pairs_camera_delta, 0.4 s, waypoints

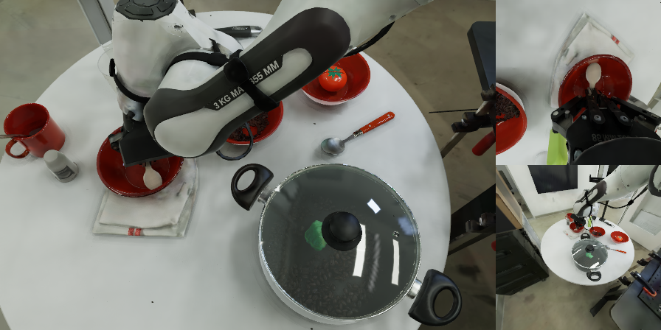R -195 -11 710, -22 54 81, -89 22 -39, 11. Camera 667, -2 -46 -89

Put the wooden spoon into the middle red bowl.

position x=-5 y=-5 z=-3 rotation rx=+0.2 ry=-0.9 rz=+0.6 grip=+13
